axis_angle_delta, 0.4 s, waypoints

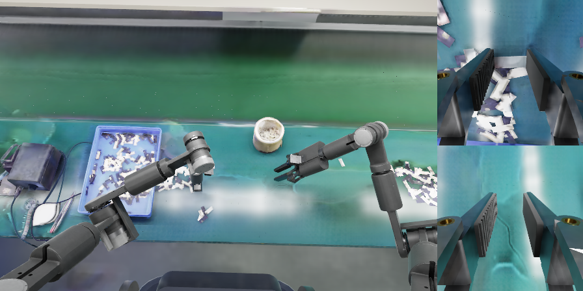R 479 -199 90, 0 56 -83, 100 -4 -3, 25. L 458 80 30, -1 1 -100, -100 -9 0, 32. Camera 20 2 1193, 45 1 -89, 3 -100 1

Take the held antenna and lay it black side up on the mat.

right position: 0.1 0.6 0.3; rotation: 0.41 -0.54 0.73 2.7; gripper: 2.4
left position: 0.1 0.0 0.8; rotation: -0.92 -0.38 0.12 0.5; gripper: 0.0
